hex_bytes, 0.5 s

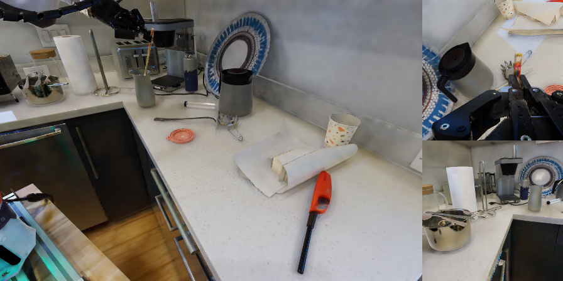R -198 83 729, 86 50 -9, -33 41 -85, 6. Camera 405, 0 55 84, 100 0 0

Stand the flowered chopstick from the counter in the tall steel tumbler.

77A4F2614A059145A6FFF
